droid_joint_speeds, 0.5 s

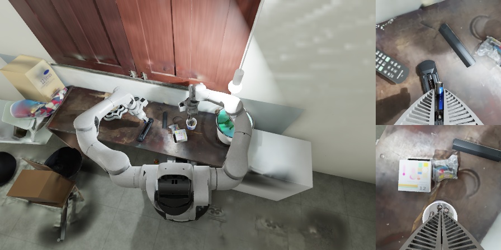R joints 10 -19 -119 -71 34 -25 58, 560 -50 130, -2 10 -99, 95 30 2, 0. L joints 3 58 94 -89 -79 66 -9, 545 270 119, 15 -17 -98, -58 -82 5, 12. Camera -200 -41 1403, 49 0 -87, 2 -100 1

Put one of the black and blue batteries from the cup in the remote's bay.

[-0.06, 0.12, -0.06, 0.13, -0.08, 0.00, 0.01, 1.00, 0.18, -0.41, -0.08, 0.64, -0.62, 0.10, 0.73, 0.95]
